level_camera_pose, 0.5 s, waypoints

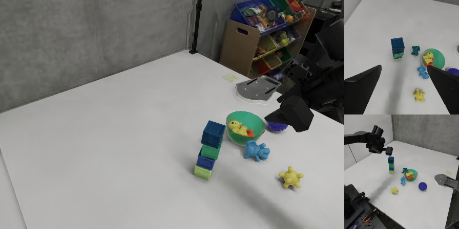R 253 327 413, -49 78 40, 60 -3 80, 82. Camera 675, 1 65 76, 100 -2 0
R563582353451578540560497580082

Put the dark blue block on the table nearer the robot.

R538613368455587521543501590080
